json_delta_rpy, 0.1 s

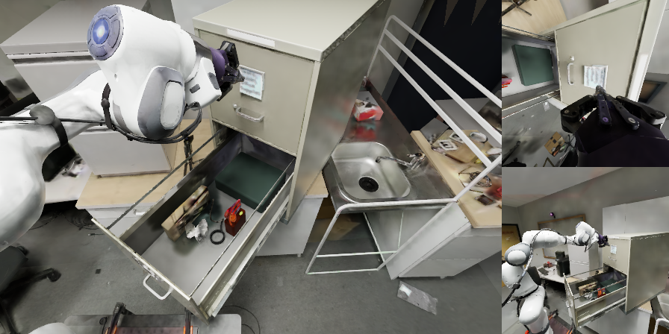R 580 -305 694, 70 -44 -56, 47 -31 83, 0. Camera 8 -340 1006, 66 1 -75, 0 -100 0

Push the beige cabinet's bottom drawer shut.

{"arm": {"position": {"x": -8.2, "y": 7.1, "z": -4.0}, "rotation": {"roll": 0.7, "pitch": 1.0, "yaw": -0.2}}}
